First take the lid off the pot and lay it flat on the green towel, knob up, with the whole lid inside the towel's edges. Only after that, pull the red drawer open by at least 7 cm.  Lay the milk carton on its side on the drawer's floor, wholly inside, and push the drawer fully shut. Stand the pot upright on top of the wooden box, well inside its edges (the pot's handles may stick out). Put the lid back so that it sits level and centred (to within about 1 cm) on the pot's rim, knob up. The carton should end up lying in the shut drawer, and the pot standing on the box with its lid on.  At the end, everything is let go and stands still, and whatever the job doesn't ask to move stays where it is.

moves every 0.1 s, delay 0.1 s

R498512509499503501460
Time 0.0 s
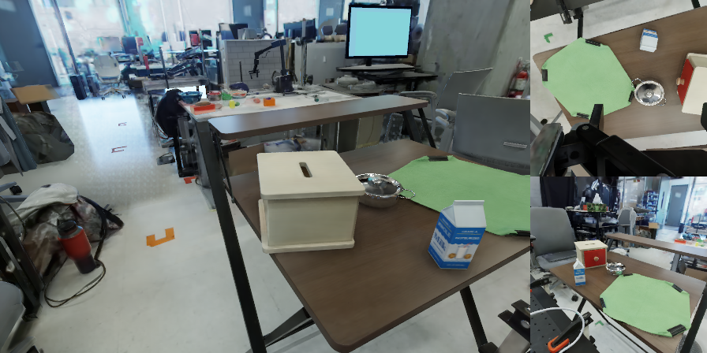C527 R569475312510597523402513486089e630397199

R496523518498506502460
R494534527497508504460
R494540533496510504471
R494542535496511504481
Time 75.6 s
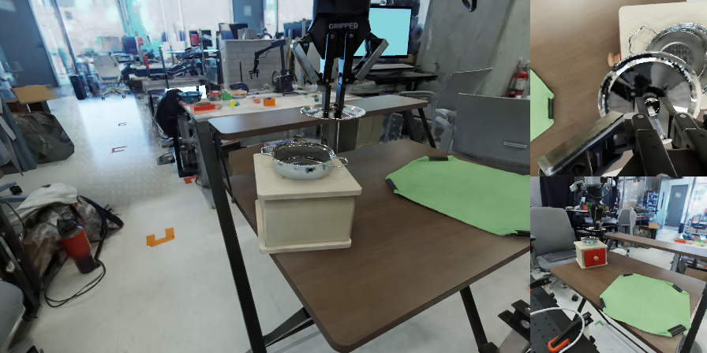C527 R524527353501600501400501500018e602416273

R487505500499506500490
R489505501499505500490
R489503501500505500490
R490502501500505500490
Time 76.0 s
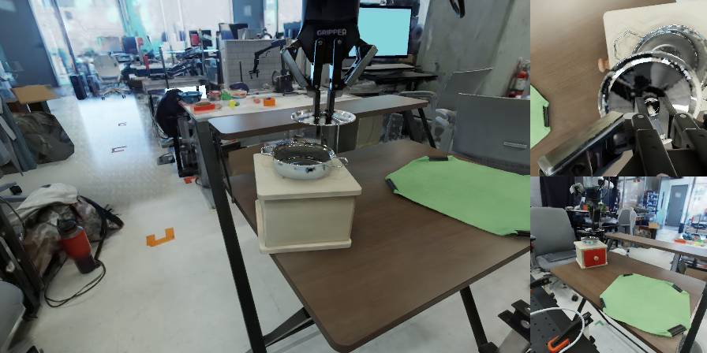C527 R521529352501600500400501504018e600418274

R489502500500505500490
R492501501500504500490
R494500502
R497498502
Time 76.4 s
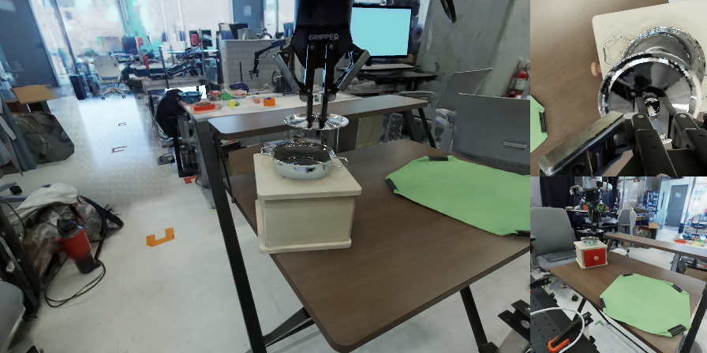C527 R519530351500600500400500507018e599419275

R498498503
R499497502
R499497502
R499498501
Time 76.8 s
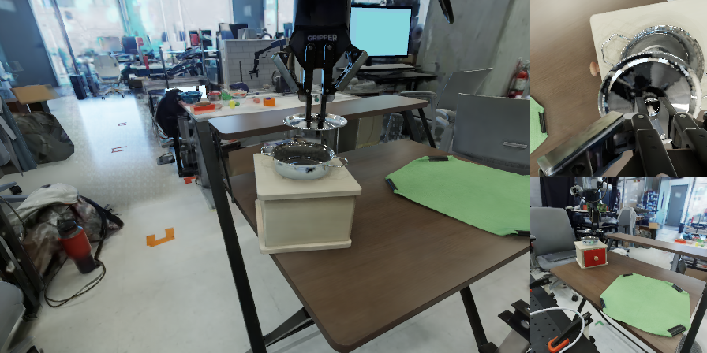C527 R519530352501600500400501508018e598419275

hold
hold
hold
hold
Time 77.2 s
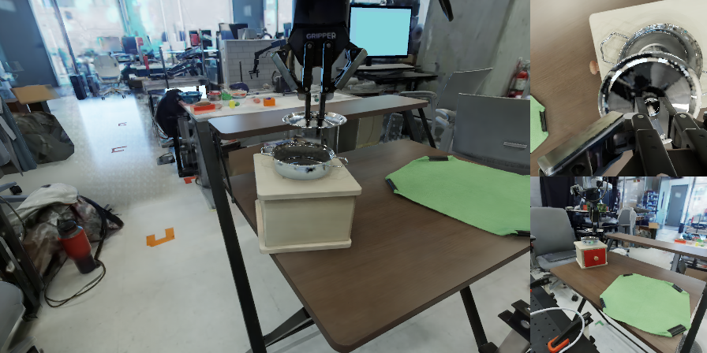C527 R518530352501600500400501509017e598420275

hold
R494504495
R489508489
R486513487
R485517487
R489518492
R493519498
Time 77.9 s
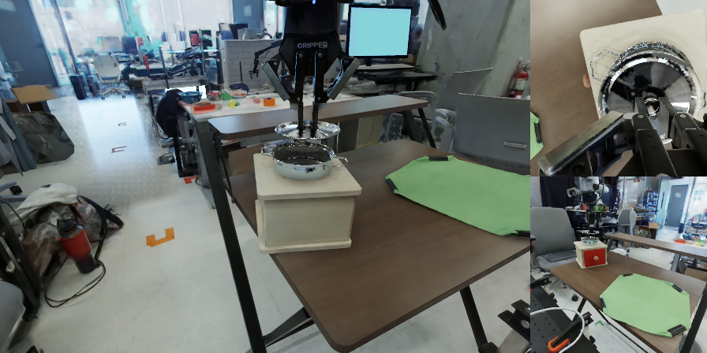C527 R514533347502600498400502509017e596421275

R497517502
R499515504503499501490
R500511505503499501490
R499508504503499501490
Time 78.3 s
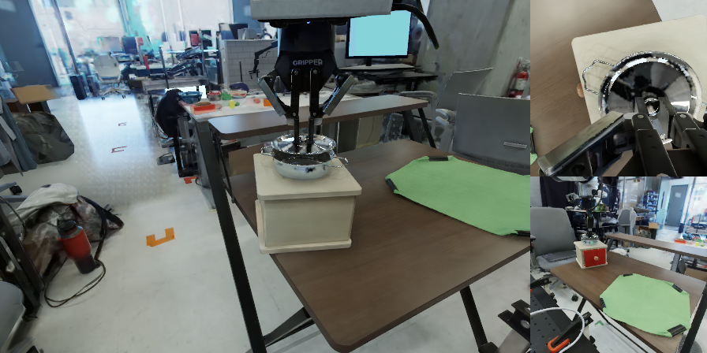C527 R514538347501600497400501509017e595423276

R499504504503499501490
R499502504503499501490
R500501504503499501490
R500501504503499501490
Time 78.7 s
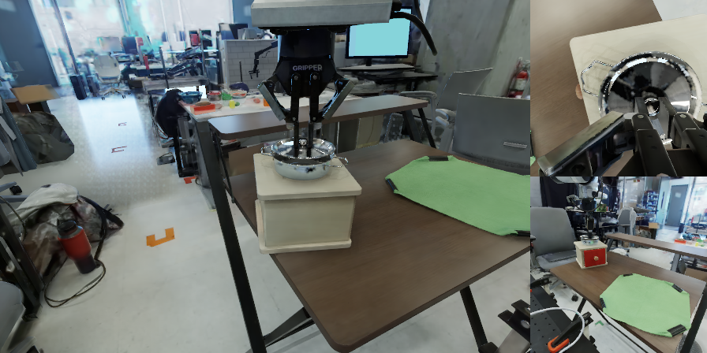C527 R514539347501600497400501509017e595423276

R500501504503499501490
R501501503503499500490
R502503501
R502505499
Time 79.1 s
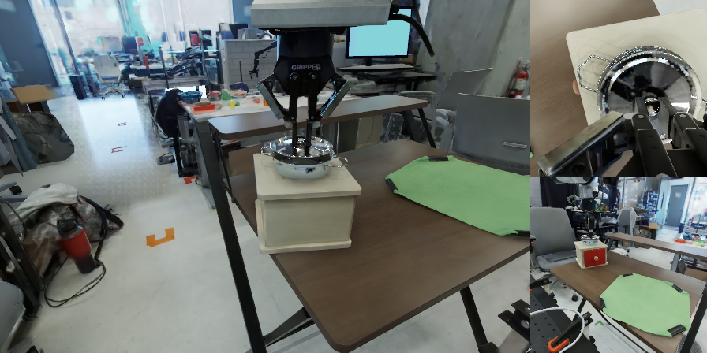C527 R513539348500600499400500508017e594423276

R502505498
R502504498
R501504498
R501503499
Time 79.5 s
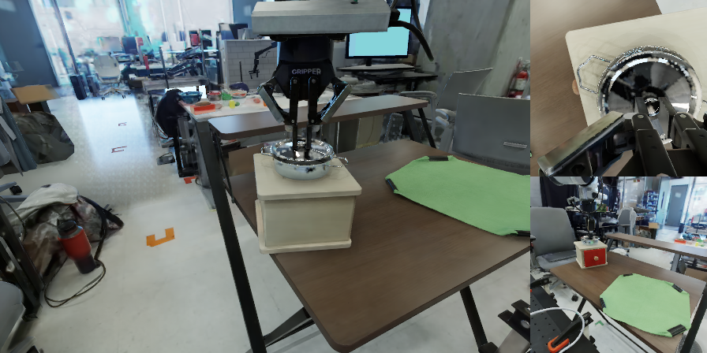C527 R513540348500600500400501508017e594424277

R501502499
R501502499
R501502499500500500533
R501502499500500500533
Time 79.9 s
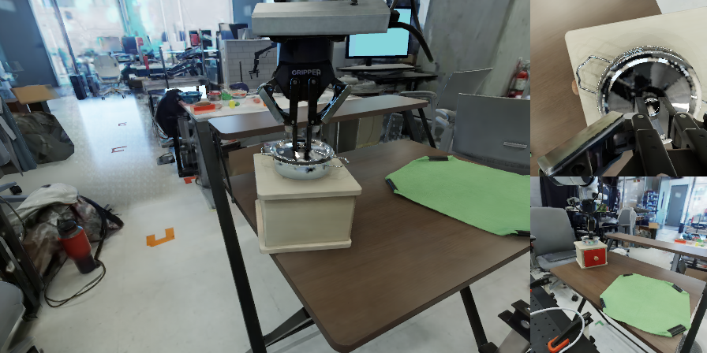C527 R513540348500600500400500508018e594424277

R501502498500500500532
R501501499500500500522
R501500499500500500513
hold
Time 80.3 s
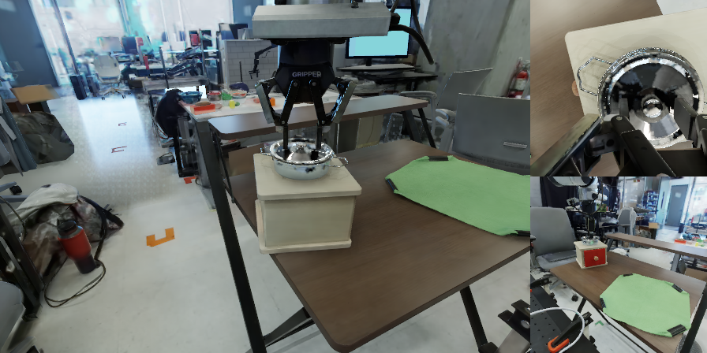C527 R513541348500600500400500508050e594424277

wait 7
R501494500
R501488500
R501477500
R501468499
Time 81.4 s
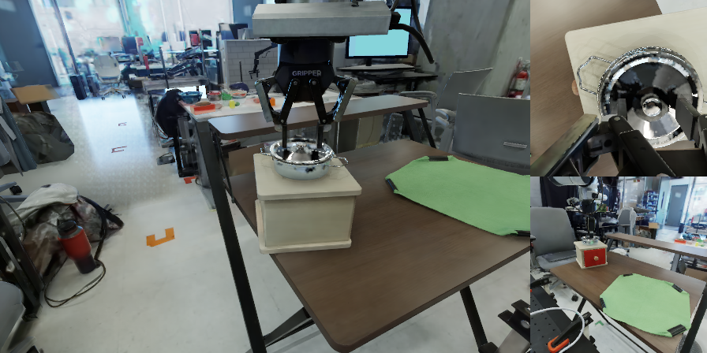C527 R513539348500600501400500508050e595422276

R502455500499500500539
R503446500498500499539
R502438505497500499536
R501435509496500500526
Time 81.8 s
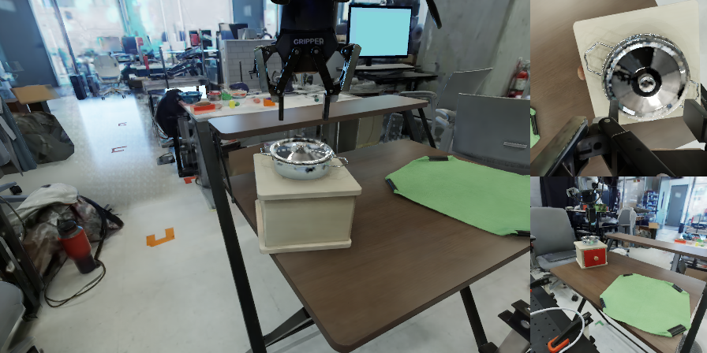C527 R514526351501600503400501509072e596419273

R499453506496499501516
R498473502495498501506
R498491497495498501500
R498500495495497501500
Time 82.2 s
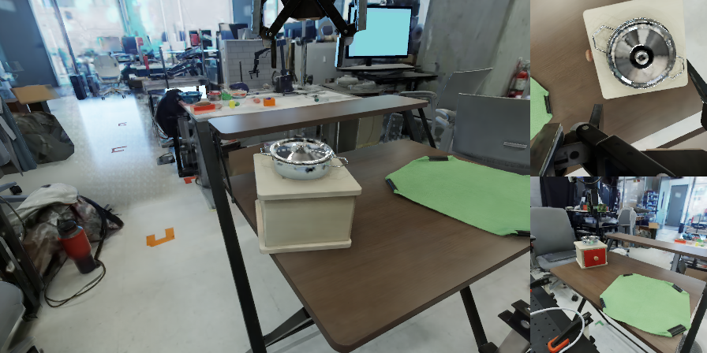C527 R515514353501600504401501511089e598416271

R497502495495497501500
R497502495495498501500
R497501496496498501500
R497500499497499501500
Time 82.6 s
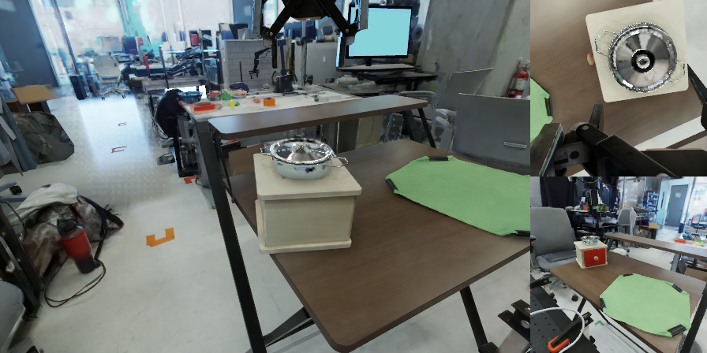C527 R515515352501600501400501509089e598416271

R497500501
R498500502
R498500501
hold
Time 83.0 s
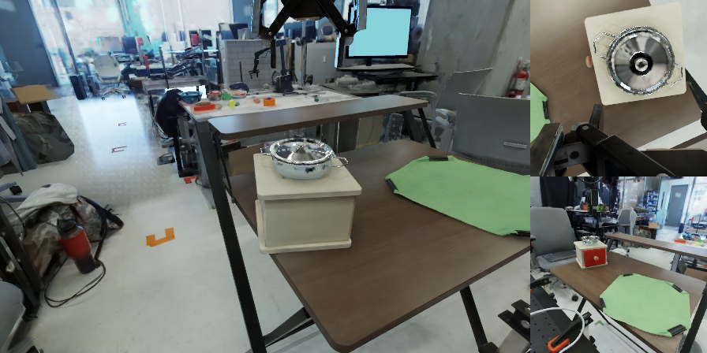C527 R514515352500600500400500508089e598417272

hold
hold
hold
hold
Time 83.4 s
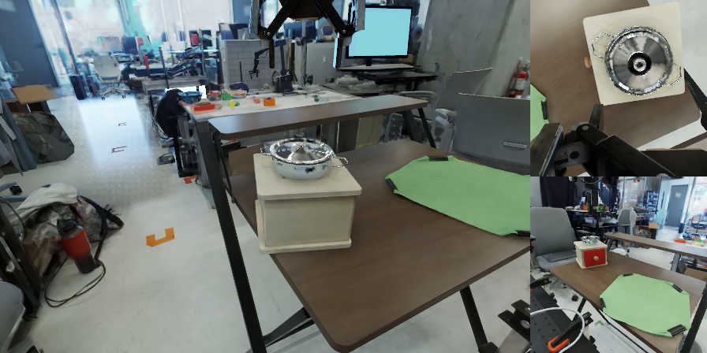C527 R514515352500600500400500508089e598417272

hold
hold
hold
hold
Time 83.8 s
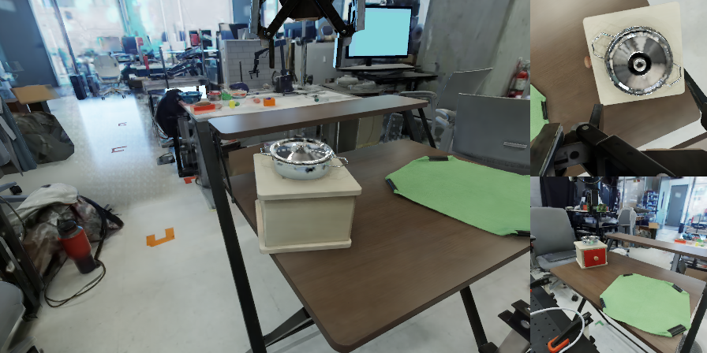C527 R514515352500600500400500508089e598417272

hold
hold
hold
hold
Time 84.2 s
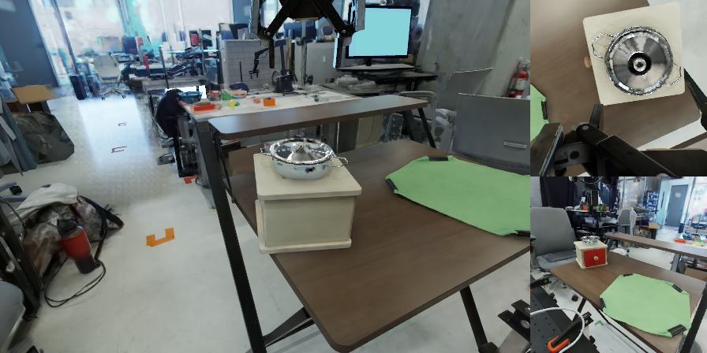C527 R514515352500600500400500508089e598417272

hold
hold
hold
hold
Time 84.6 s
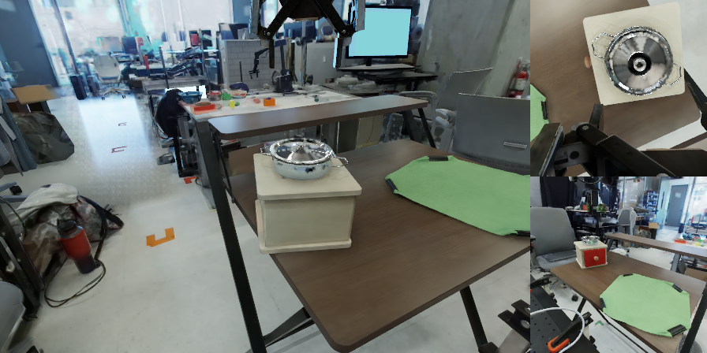C527 R514515352500600500400500508089e598417272

done
